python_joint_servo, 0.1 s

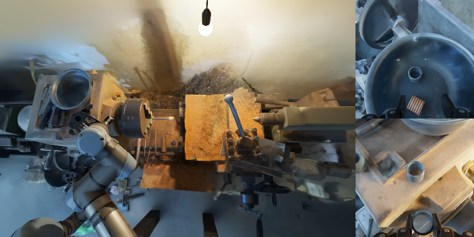R joints -44 -121 -64 -55 94 -4, 660 263 324, 30 41 -86, 77 -63 -3, 29. L joints -43 -124 -138 24 93 -5, 445 546 -44, 33 42 -85, 79 -62 0, 50. Camera 521 -160 1051, 24 11 -97, 3 -99 -11
right.servo_j([-0.769, -2.104, -1.119, -0.964, 1.643, -0.067])
right.gripper.move(0.029)
left.servo_j([-0.759, -2.171, -2.403, 0.414, 1.624, -0.084])
left.gripper.move(0.050)

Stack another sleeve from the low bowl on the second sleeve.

right.servo_j([-0.807, -2.237, -0.829, -1.093, 1.722, -0.246])
right.gripper.move(0.000)
left.servo_j([-0.749, -2.324, -2.344, 0.527, 1.649, -0.122])
